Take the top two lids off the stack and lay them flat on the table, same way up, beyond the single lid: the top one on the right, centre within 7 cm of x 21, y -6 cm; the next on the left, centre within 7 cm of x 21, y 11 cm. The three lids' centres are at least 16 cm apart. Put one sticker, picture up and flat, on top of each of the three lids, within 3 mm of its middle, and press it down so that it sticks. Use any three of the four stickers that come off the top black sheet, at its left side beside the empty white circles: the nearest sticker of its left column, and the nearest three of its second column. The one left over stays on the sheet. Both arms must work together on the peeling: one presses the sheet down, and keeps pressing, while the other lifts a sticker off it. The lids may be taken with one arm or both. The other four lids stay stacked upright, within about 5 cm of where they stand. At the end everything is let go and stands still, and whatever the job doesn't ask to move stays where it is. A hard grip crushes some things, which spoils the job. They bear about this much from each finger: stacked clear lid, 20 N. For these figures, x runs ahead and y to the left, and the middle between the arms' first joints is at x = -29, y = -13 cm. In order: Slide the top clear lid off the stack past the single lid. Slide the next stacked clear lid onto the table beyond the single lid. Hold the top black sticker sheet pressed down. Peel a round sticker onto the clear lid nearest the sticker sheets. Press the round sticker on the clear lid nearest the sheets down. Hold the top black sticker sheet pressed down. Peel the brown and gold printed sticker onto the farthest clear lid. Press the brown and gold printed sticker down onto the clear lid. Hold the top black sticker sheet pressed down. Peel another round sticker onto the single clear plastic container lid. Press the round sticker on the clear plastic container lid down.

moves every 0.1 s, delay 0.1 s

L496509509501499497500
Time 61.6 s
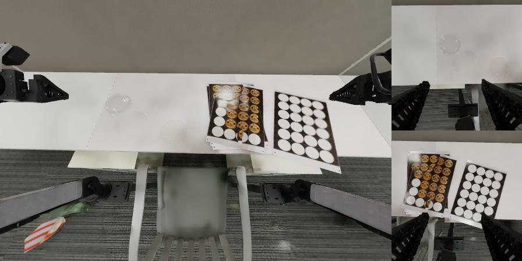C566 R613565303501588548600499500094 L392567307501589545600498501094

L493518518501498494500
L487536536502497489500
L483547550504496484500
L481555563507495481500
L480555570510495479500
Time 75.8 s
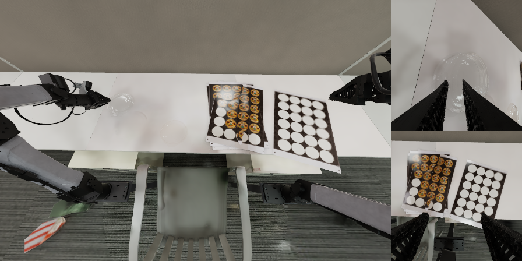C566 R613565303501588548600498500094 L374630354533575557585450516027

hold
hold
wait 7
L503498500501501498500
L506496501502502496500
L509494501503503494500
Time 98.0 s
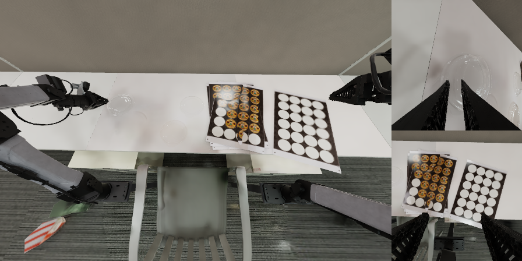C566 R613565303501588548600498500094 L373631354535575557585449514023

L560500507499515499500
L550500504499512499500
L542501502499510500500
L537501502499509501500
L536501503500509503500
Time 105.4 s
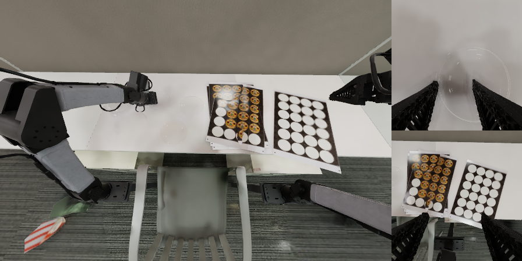C566 R613565303501588548600498500094 L434637360496583556599495515063

L513470500502503496500
L513470501503503496500
L514470501503503496500
L512471503504503496500
L510473506505502497500
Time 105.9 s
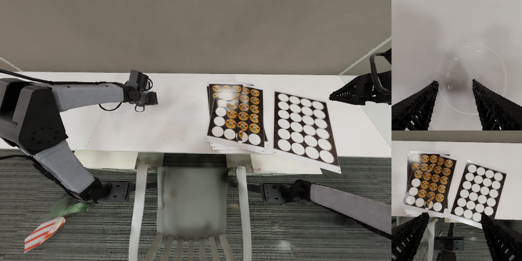C566 R613565303501588548600498500094 L434636359496584553599495515063

L505482506504501498500
L501494504
L500503500
L499505500
L499504500
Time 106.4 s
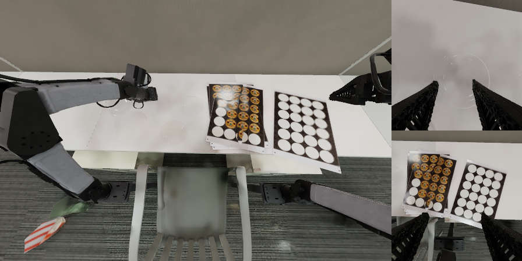C566 R613565303501588548600498500094 L437628360500582557599491512063

L499504500
L499504500
L499504500
L499504500
L499504500
L499504500
L499504500
L499504500
L499504500
L499504500
L499504500
L500504500
R491507507501498500500 L508496496
R481514514502495500500 L515488493
R466526526503492501500 L531480485500502500500
R457531536506491501500 L542472479500504500500
R450534545510490501495 L550471473502510501492
R448534552512491502495 L551470470504515501492
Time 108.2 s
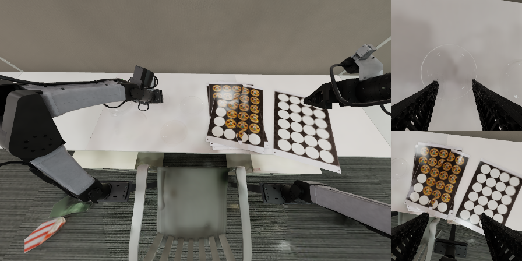C566 R603574308494589545599501512094 L446629356503583555599491507063

R446535558513491502494 L550474468505518501489
R445537563513491503500 L549481466504520502493
R444540563513490503500 L551486465504522503490
R443539562513490503500 L554486465504524502493
R441536561514489503495 L556481465505525501490
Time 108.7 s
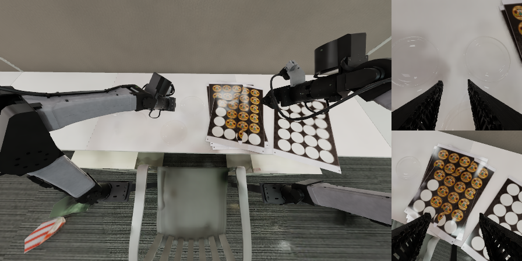C566 R578594326482586548594501533087 L470626342516583554598493481045

R439534561514488504495 L557478466505526500493
R441533557513488504500 L558474466505526499490
R443531555512488504500 L560471468505526498493
R452525548512489504500 L562468469505526498490
R459518543513491505500 L561471468504526499493
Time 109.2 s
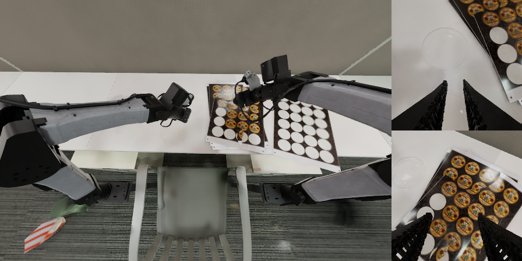C566 R557614343474583549588500547082 L493622328532581549587496451029

R470518535511494505500 L559480464502526502490
R476521530509496504500 L556490462500527505493
R480523526508497503500 L555499460499527506490
R482523524507497503500 L553501460499527506493
R485513519506497503500 L547512467499523505494
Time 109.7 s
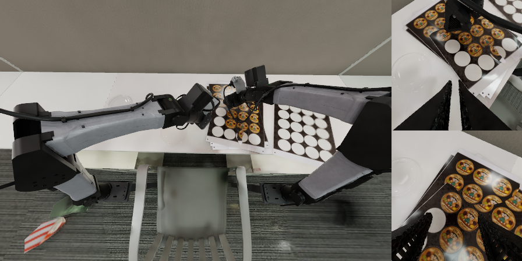C566 R550627352470580552586499551082 L518613315548578540567497425013

R489505514505498502500 L541521474500520505500
R490497511505498502500 L529536486499513505500
R490494510505498502500 L521545496499508504500
R491495509505498502500 L513535500499505502500
R491496508504498502500 L511519501501504499500
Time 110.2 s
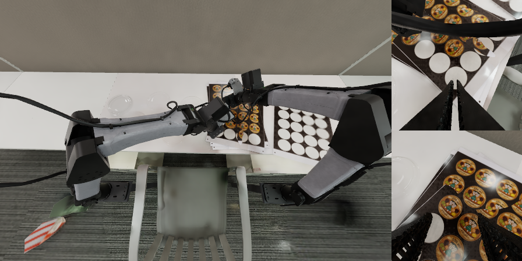C566 R549630354469578554586499551082 L530626308549582530552500415009

R492497507503498502500 L510500501502503497500
R495499505 L509494501502503496500
R497501502 L507496500501502497500
R499501500 L506497499501502498500
L505497499
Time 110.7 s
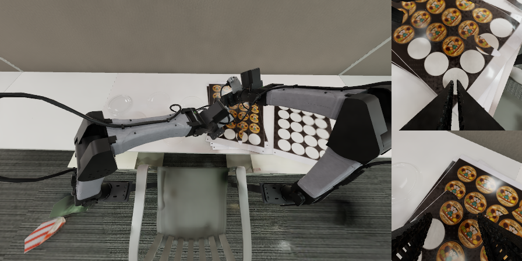C566 R547629356467576556585499552082 L532629309550581530552500414009

L504498499
L504498499
L504498499
L503499499
L502499499
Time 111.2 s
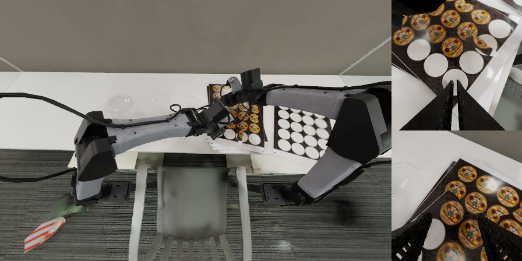C566 R546629356466576556585499553082 L532629309551581530551500414009

L502499499
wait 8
R498507499
R495512497
R493517497
R491520496
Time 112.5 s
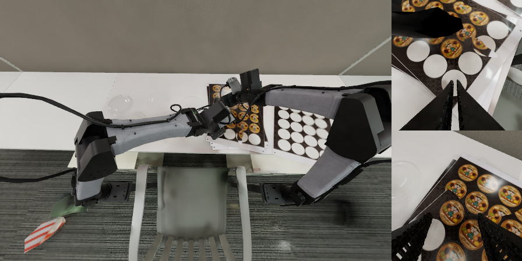C566 R546630356467576555585499553082 L533628308552580530550500413009

R494516496
R498512496
R502508496
R504508496
R504508495
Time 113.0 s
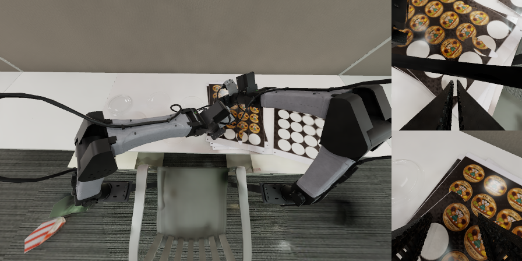C566 R543633356465575555584499555082 L533628308551580530550500413009

R504509495
R504507496
R502503498
hold
hold
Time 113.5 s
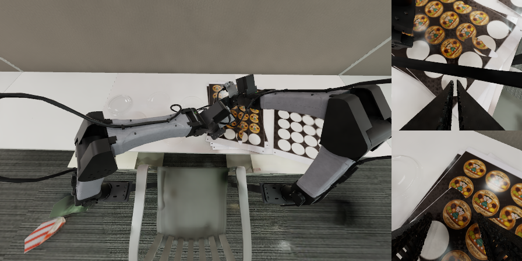C566 R544635355465576555584499554082 L533628308551580530550500413009

hold
hold
L500508500
L500516500
R501503500 L500521500
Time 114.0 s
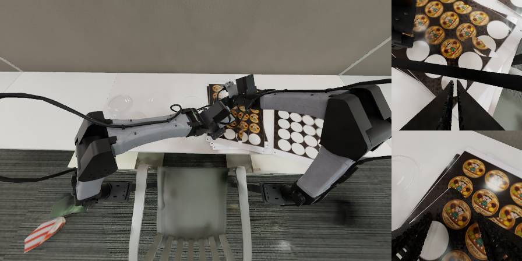C566 R544635355466576555585499553082 L533629309552580530550500413009

R502507501 L498524499
R502509501 L495524498
R501511501 L494523498
R502513501 L493521497
R502513500 L493520497
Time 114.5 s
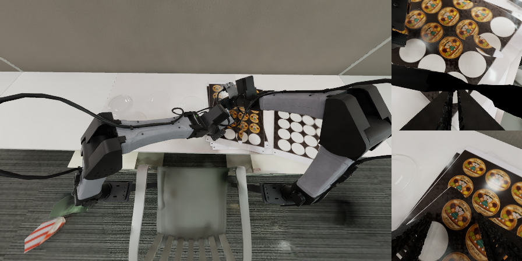C566 R544637355466576556585499553082 L534633309553579530550500413009

R503513499 L491520496
R503512499 L490520496
R502509500 L491518496
R502508500 L492514497
R502508499 L494510498
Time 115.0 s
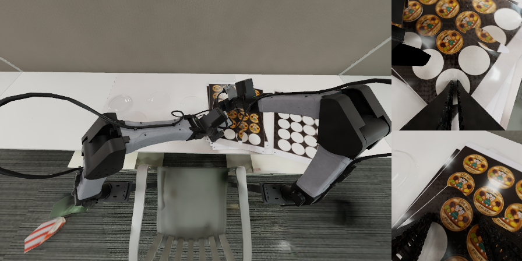C566 R544639354466575556585499553082 L533637308553580530550500413009

R503508499 L493510497
R503508499 L493510497
R502508498 L493509498
R502508497 L494507498
R501508497 L494507498
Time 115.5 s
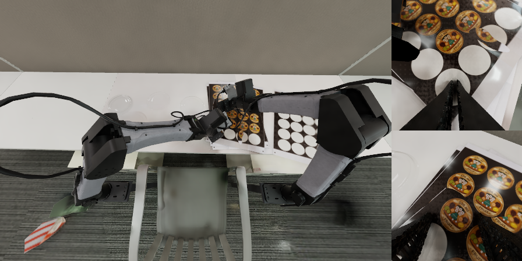C566 R544639355466575557585499553082 L533638308553579530550500413009

R502508497 L494507498498500503500
R501507497 L494506498498500503500
R502507497498499498495 L494506498498500503500
R501507496498499498495 L494506498498500503500
R501507496498499499494 L494506498498500503500
R501507495498499499494 L494506497498500503500
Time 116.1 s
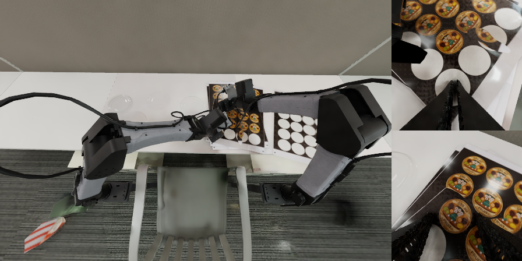C566 R544639355466574558585498553078 L533638308553579530550500413009

R501507495497499499494 L494506497499500503500
R501507494497499499494 L494506497
R501507494497499499494 L494506497
R501507494497499499494 L494506497
R502507494497499499494 L494506497
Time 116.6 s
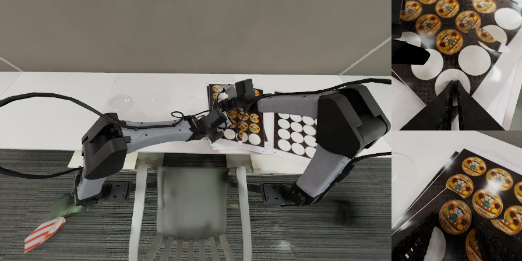C566 R544639356466574558585498553067 L533638308553579530550500413009

R502507494497499498494 L494506498
R502507494497499498494 L495506498
R502507494497499498494 L495505498
R502507494497499498495 L495505497
R502507494497499499495 L495505498
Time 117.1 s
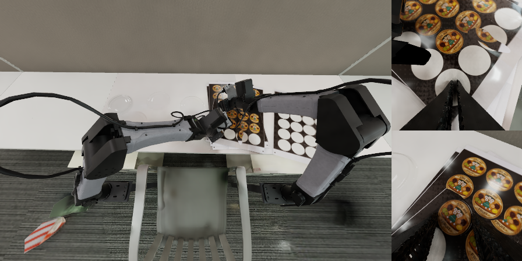C566 R544639356466574558585498553062 L533638308553579530550500413009

R502507494497499499507 L495505498
R502506494497500499500 L495505498
R501506495 L495505498
R501506495 L495505498
R501505495 L495505498
R501505495 L495505498
R502506495 L495505498
R502506496 L495505498
R498486505504500502500 L495505498
R493466515510500504500 L495505498
R492451518512500505500 L496505498
R490436521514500506500 L496505498
R491437521514500506500 L496505498
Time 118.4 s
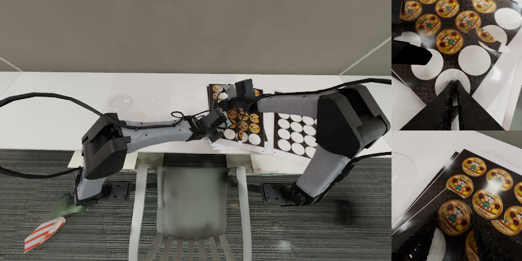C566 R544639356466574558585498553062 L533638308553579530550500413009

R491438521514500506500 L495505498
R491438521515500507500 L495505498
R490438521515500507500 L495505498
R490438521515500507500 L495505498
R490438521515500507500 L495505498
R490439520515500507500 L495505498
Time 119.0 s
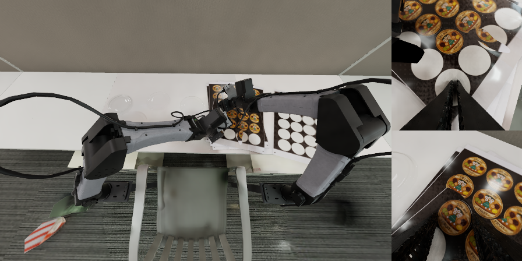C566 R544638356466574558585498553062 L533638308553579530550500413009

R490442519514500507500 L495505499
R493458514511500505500 L495505498
R497483507505500503500 L495505498
R499504502 L496505498
R500510499 L495505499
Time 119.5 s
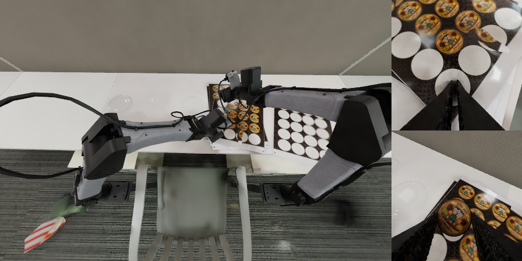C566 R541621361462563567585496553062 L533638308553579530550500413009

R500510499 L495505498
R500510499 L496505498
R501510499 L496505498
R501511498 L495505498
R501511498 L495505498
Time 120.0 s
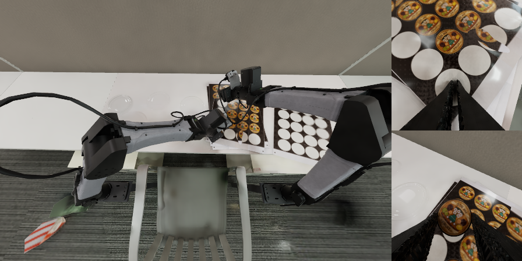C566 R541621362461563567585496553062 L533638308553579530550500413009

R501511498 L495505498
R501511498 L495505498
R501508498 L495505499
R501505498 L495505498
R501502498 L495505498
R501502498 L496505498
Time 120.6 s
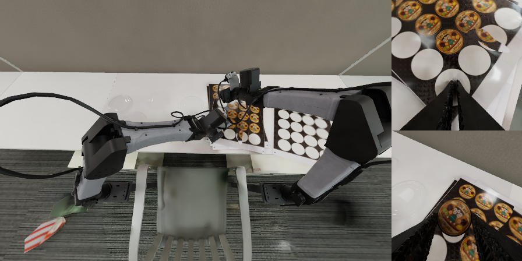C566 R541623362461564567585496553062 L533638308553579530550500413009

R500502499 L495505499
R500500499 L495505498
L495505498
L496505498
L506486504502500496500
L516467510505500490500
R491488498 L519452511507500488500
R481476497 L523438512508500486500
R462469494498497499500 L511416505508500486511
R444462493496495497500 L498395500507500486511
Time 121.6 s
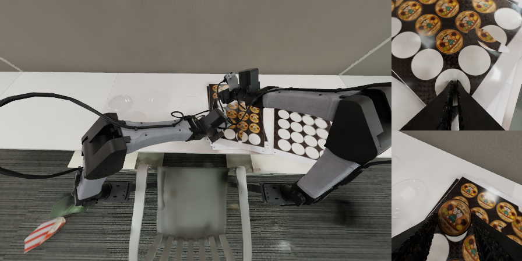C566 R538622360461565565584497554062 L533637308553579530550500413011

R433470491493493496500 L483395492508500485523
R433490486488492492500 L473406485508500485517
R445520482484493489500 L466432481507500487525
R456537481483494488500 L467452482506500488517
R470546483486498489500 L470459483507500487526
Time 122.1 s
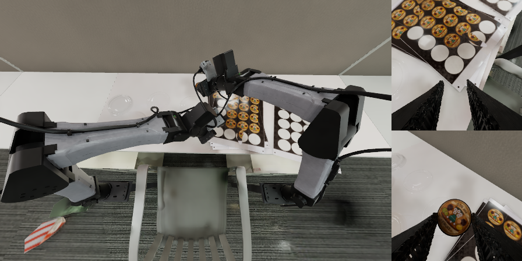C566 R508611359451567556574498567062 L518620300554579531550500413047

R478547487490501492500 L473455484508500485518
R482541491494503494500 L482453489509500483520
R482534496498504496500 L489454494510500481511
R487520501500504498500 L504461502510500482506
R493509505502504500500 L513467507509500483500
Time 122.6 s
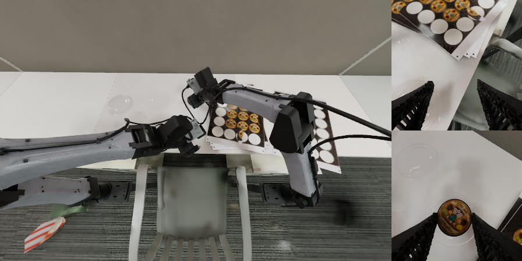C566 R498630352456577545571500570062 L499622290552580529550500413079

R497497509504504501500 L522463512509500483500
R498491510504504502500 L523460513509500484500
R499493509503503501500 L522460512509500484500
R500494508503503501500 L520461511508500485500
R500494507503503500500 L520462511508500486500
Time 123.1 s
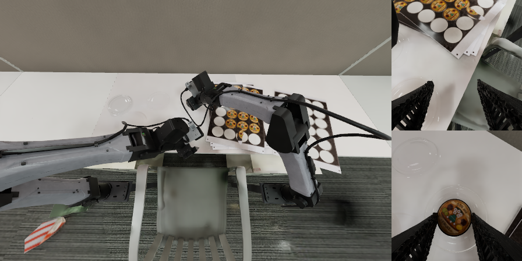C566 R496633352456577545572500570062 L499623289554579530550499413079

R499494507503503500500 L519462511508500486500
R500495506502503500500 L518463510507500487500
R499495505 L516467509506500488500
R499496504 L513474507505500491500
R499499502 L509484505503500494500
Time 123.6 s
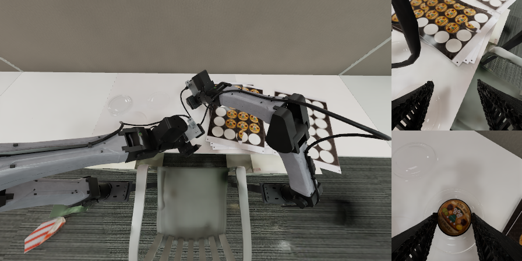C566 R497631354457576548574499568062 L502617291560572534550499413079

L506491503502500497500
R500502499 L503495502
R500502498 L501498501
R500501499
hold
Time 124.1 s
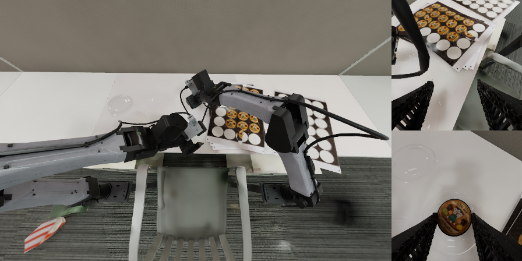C566 R496631354457576549574498567062 L504614292563569535550499413079

hold
R501505496
R501510492
R502513492
R502514492
R500508495
R499505498
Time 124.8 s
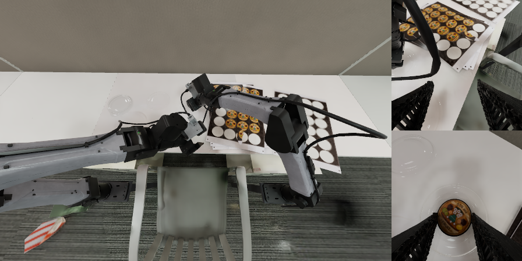C566 R497635353458577548574499567062 L504614292563569535550499413079

R500508497
R501511497
R501511496
R501509496
R502510495
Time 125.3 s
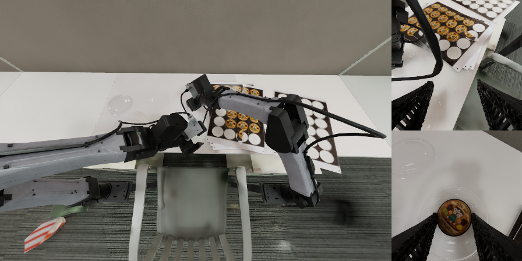C566 R496635354457575549574499567062 L504614292563569535550499413079

R502510495
R502510495
R502509495
R502508496
R501504497
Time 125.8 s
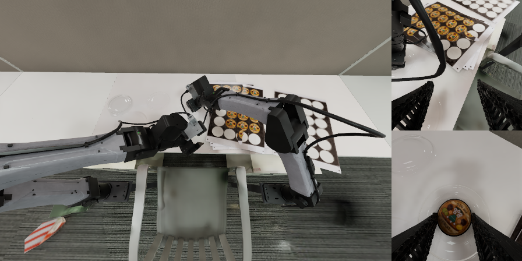C566 R497637353457576549574499567062 L504614292563569535550499413079

hold
hold
hold
R500499500500500500516
R500499500500500500516
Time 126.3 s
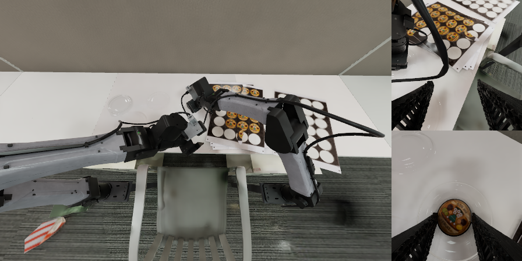C566 R497638352457576549574498567065 L504614292563569535550499413079

R500499500500500500510
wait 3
R500498500
R500498500
R500493500
R500489500
R500485500
R500480500
R500480500
R500481500
R500480501
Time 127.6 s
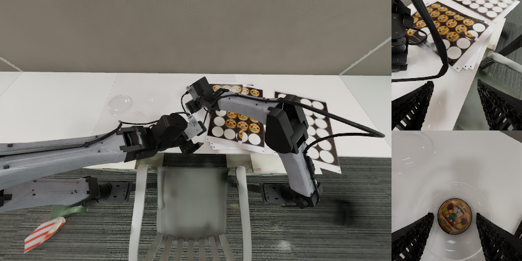C566 R497638352458577548574498567077 L504614292563569535550499413079

R499480501
R500481501
R499481501
R499481501
R499483502
R499485501
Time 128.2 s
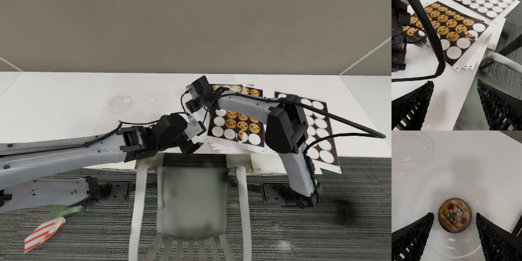C566 R497637352458577547574499567077 L504614292563569535550499413079

R499487501
R499489502
R499493502
hold
hold
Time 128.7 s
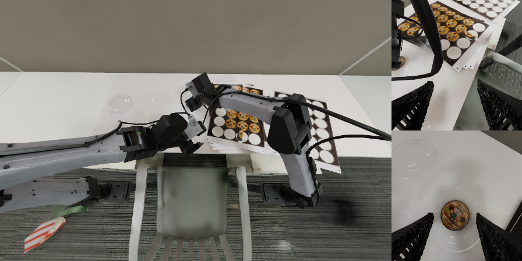C566 R497633352457576548574499567077 L504614292563569535550499413079

R500502500
R500502500
R500502500
R500502500
R500502500
R500502500
R500502500
R500502500
R500502500
R500502500
R500502500
R500502501500500500478
R500502501500499500478
R500502502500499500466
R500503502500499500478
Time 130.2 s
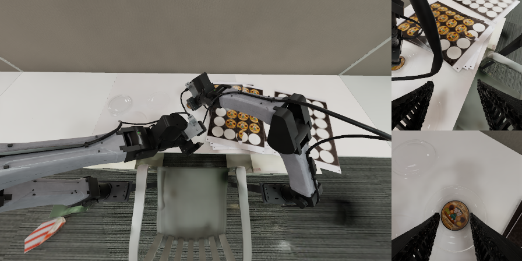C566 R497633352457576549574499567050 L504614292563569535550499413079

R500505502500500500471
R499508501500500500481
R499511501500499500490
R500514502
R500516502
